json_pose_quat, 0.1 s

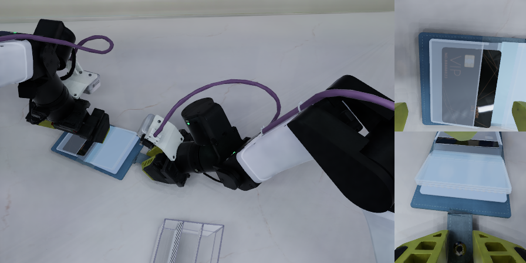R 329 78 13, 30 78 -55, 94 -35 2, 21. L 387 223 40, 13 -8 -99, -37 -93 3, 95. Camera -98 -5 710, 58 -2 -82, -3 -100 0
{"right": {"position": [0.329, 0.078, 0.013], "rotation": [0.266, -0.719, -0.507, -0.395], "gripper": 0.021}, "left": {"position": [0.387, 0.223, 0.040], "rotation": [0.028, 0.979, -0.187, 0.073], "gripper": 0.095}}

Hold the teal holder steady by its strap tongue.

{"right": {"gripper": 0.017}, "left": {"position": [0.386, 0.224, 0.039], "rotation": [0.027, 0.979, -0.188, 0.070]}}
